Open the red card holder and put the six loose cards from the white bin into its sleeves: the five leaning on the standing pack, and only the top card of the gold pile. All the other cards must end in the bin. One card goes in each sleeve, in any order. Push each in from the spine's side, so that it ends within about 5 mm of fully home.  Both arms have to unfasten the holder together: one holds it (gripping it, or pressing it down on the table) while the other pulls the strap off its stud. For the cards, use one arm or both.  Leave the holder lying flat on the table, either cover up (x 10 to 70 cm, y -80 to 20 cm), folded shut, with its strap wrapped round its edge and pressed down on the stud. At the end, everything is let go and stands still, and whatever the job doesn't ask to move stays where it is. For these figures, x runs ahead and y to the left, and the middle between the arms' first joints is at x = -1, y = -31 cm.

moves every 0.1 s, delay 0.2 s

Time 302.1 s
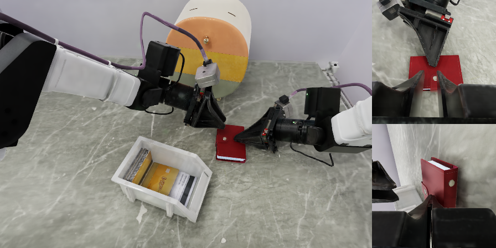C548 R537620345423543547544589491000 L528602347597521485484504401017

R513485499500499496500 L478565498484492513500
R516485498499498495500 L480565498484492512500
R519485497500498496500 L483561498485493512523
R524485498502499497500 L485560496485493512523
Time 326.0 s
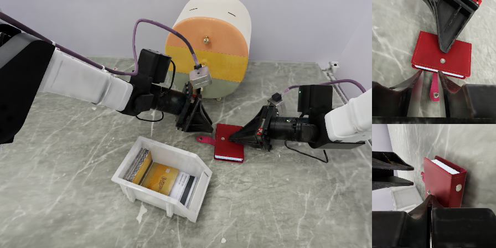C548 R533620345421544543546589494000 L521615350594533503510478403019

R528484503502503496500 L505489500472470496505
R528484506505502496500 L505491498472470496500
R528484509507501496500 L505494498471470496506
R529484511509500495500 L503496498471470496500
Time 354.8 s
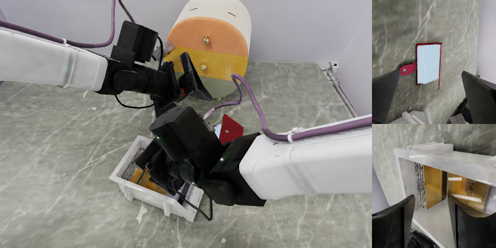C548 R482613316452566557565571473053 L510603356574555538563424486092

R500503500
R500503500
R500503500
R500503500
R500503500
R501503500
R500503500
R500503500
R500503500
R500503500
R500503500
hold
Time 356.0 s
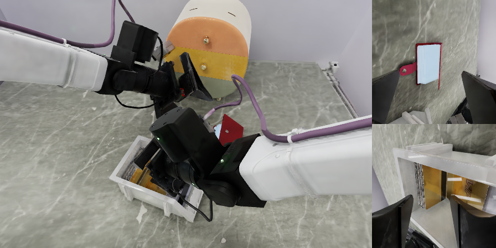C548 R482613316452566558565571473057 L510603356574555538563424486092

hold
hold
hold
R500499500500500499482
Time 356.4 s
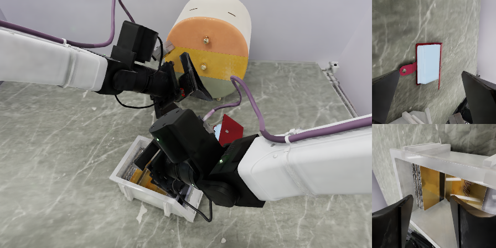C548 R482614316452567557566570473057 L510603356574555538563424486092

R500499500500500499482
R500499500500500500486
hold
hold
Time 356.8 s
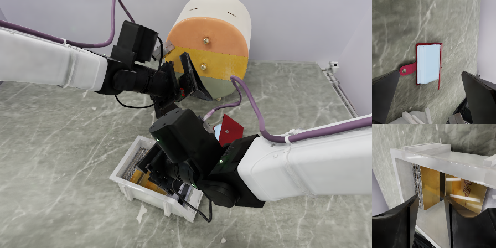C548 R482614316453567558566570473039 L510603356574555538563424486092

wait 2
R500500500
R501502500499500499500
R501502500
R501503499
R500504500
R500504500
R501505500499500499500
R501505500
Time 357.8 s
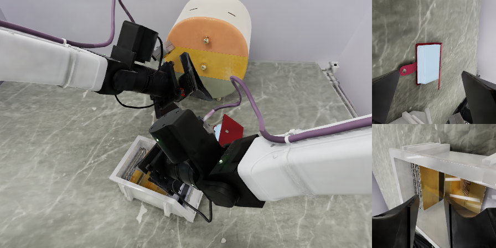C548 R482614316453567557566570473039 L510603356574555538563424486092

R500504500
R500503500
R500503500
hold
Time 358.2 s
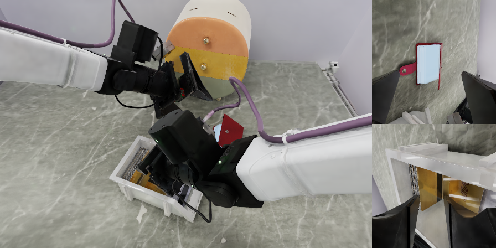C548 R482615316453568557567569472039 L510603356574555538563424486092

hold
R502503499499500498500
R503504498
R504506497498500497500
R506507496497500496500
R505506497497500496500
R505504497498500497500
R505503497498500497500
R505504497498500497500
R505504497498500497500
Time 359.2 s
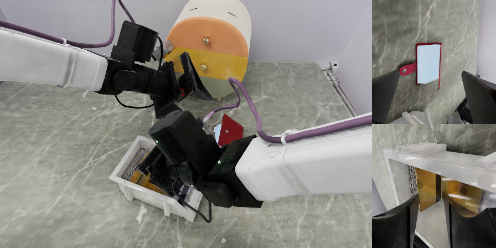C548 R482615316454568557567569472039 L510603356574555538563424486092

R505504497498500497500
R505504497498500497500
R505504497498500497500
R505504497498500497500
R505503497498500497500
R504503497
R504504497
R504504497
R503503498
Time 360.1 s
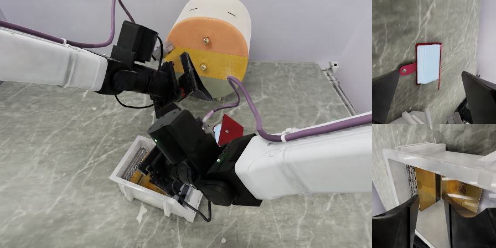C548 R482615316455569556568568471039 L510603356574555538563424486092

R503502498
R502502499
R501502499
R501502499
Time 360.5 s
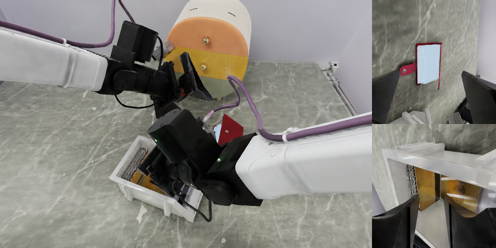C548 R483615316455570556568567471039 L510603356574555538563424486092

R501502499
R501502499
R501502499
R501502499
R501503499
R501503499
R502503498
R504504497499500498500
R504502498499500499500
R503500498
R502497499500499500500
R501495499500499501500
R500495499
R500496500
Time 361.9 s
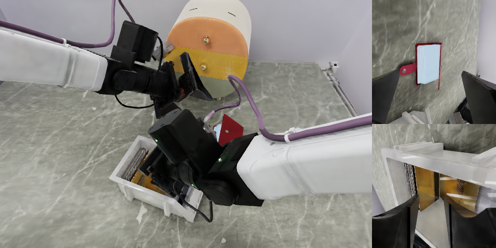C548 R483615315455570556569567471039 L510603356574555538563424486092

R499497500
R499496501
R499496500
R499497501
R499497500
R498497501
R497497500
R497497500
R497497500
R497497500
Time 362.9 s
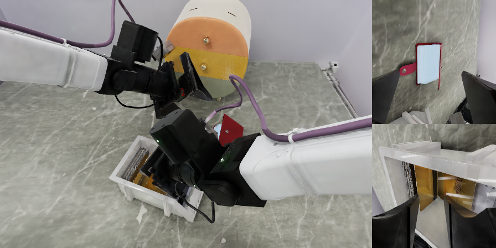C548 R484615315456571555569566471039 L510603356574555538563424486092

R497497501
R498497501
R498497502
R499496501
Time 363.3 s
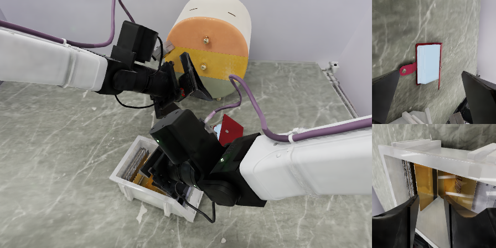C548 R484615314455571554569566471039 L510603356574555538563424486092

R499494501
R499493501
R500492501
R502495502502501501495
R503498503501500501495
R504500503501500501490
R505503504501500500490
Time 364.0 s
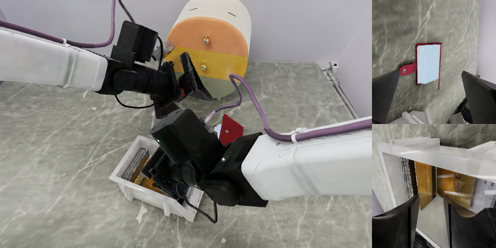C548 R485615313455571554570566472035 L510603356574555538563424486092

R505504504501501500490
R507507504500501498490
R509509504500501497490
R510511503499501497491
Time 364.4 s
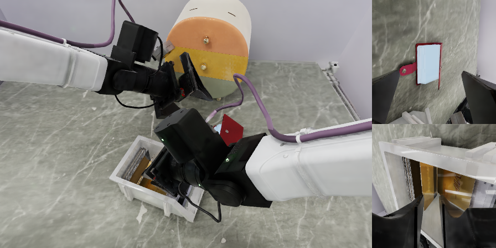C548 R484614314452570553569567473022 L510603356574555538563424486092

R511512503499502496495
R511512502499502496500
R510512502500502495500
R509511502500502496500
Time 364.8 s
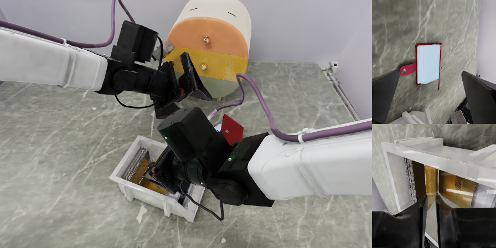C548 R485614314451570553568568474014 L510603356574555538563424486092

R507510502500502496500
R507509502500503496500
R507509502500503496500
R507509502500502496500
R507509502500502496500
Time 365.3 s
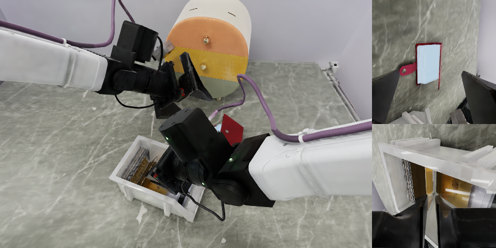C548 R485615314451570553569568474014 L510603356574555538563424486092

R505507502500502497500
R499500504
R493489506502501504500
R490485506503500506500
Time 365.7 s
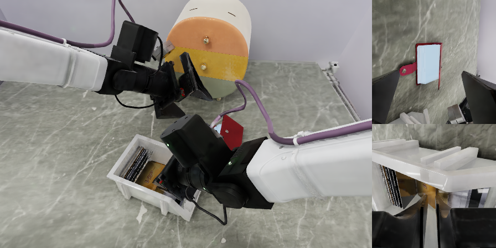C548 R490621312459575551574561471013 L510603356574555538563424486092

R490485506503500506500
R490485506503500506500
R491486506502500505500
R491487505502500505500
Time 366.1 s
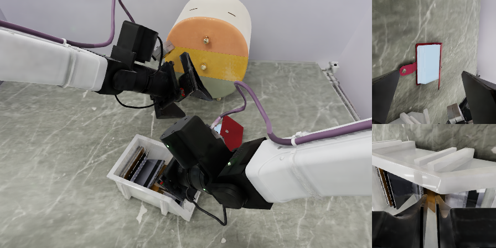C548 R489621313458575552574561471013 L510603356574555538563424486092

R492488504502500504500
R493490502501500504500
R496493500
R498496499
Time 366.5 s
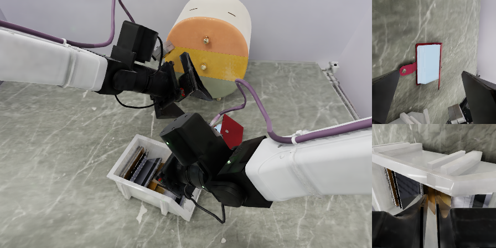C548 R488619314456573553572564472013 L510603356574555538563424486092

R499499498
R499501498
R499501498
R499501498
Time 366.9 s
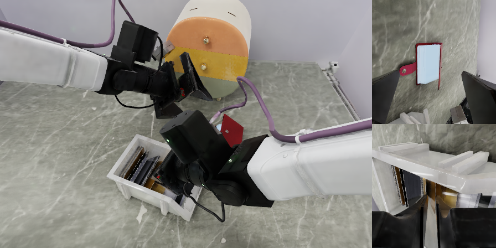C548 R487617315455571554571565472013 L510603356574555538563424486092

R500502498
R500502498
R500502499
R500502499
hold
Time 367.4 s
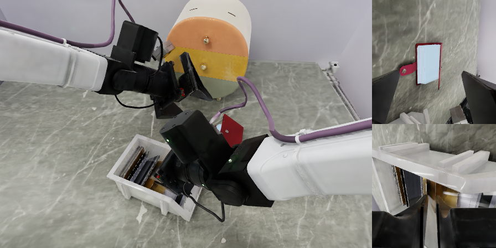C548 R487617315455571554570565472013 L510603356574555538563424486092

hold
R500500500
R499499501
R498498501
R498499501500500500500
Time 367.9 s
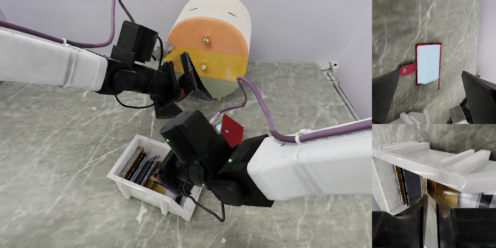C548 R487617315455571553570566472013 L510603356574555538563424486092

R499500501
R501502501
hold
R501503500
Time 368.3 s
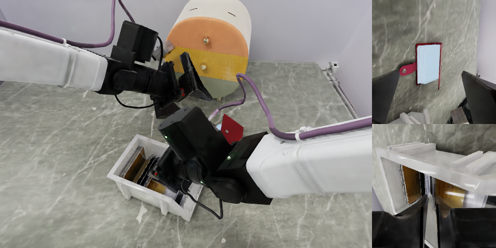C548 R486615315454570554569567473013 L510603356574555538563424486092

R502504499
R502505499
R502504499
R502504499
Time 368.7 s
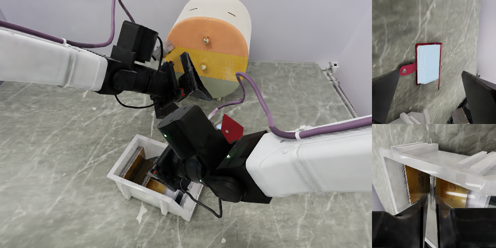C548 R485615316453570554569567473013 L510603356574555538563424486092

R502504499
R501503499
R501503500
R501502500
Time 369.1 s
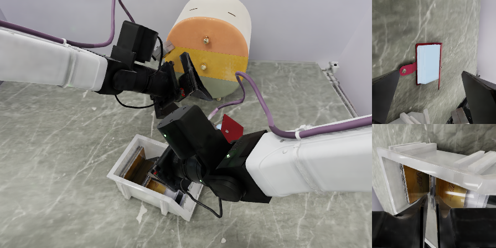C548 R486615315454571554570566472013 L510603356574555538563424486092

R500502500
hold
hold
hold
hold
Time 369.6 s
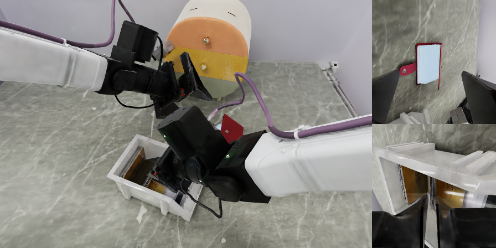C548 R486616315454571553570566472013 L510603356574555538563424486092

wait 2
R499499501
R498499502501500501500
R497499503
R497500503
R496499503
R496497503
R496497503
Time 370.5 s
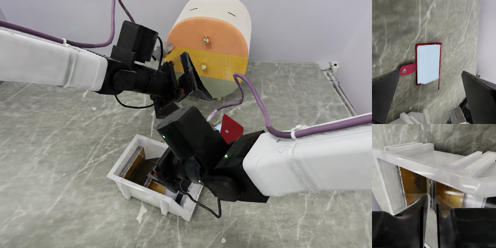C548 R486617315455572553571565472013 L510603356574555538563424486092

R497497502
R497497502
R497497502
R498497502
R498498502
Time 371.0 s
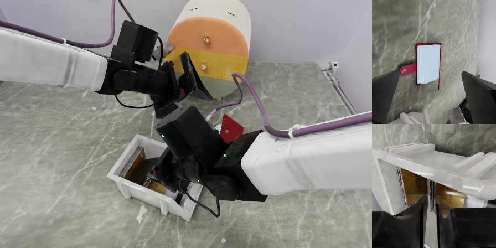C548 R485616316455571553570566472013 L510603356574555538563424486092

hold
hold
hold
hold
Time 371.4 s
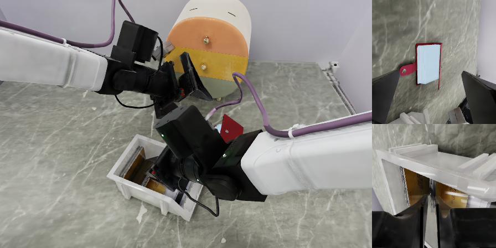C548 R485616316454570554569567473013 L510603356574555538563424486092

hold
L494494506502498500500
L487487512503496499500
R498498500500500499513 L481481517504495498500
R495496501500501500513 L477475521506494498500
R493495501500501499522 L477469522507493497500
R495496501499501499513 L479464521508494497500
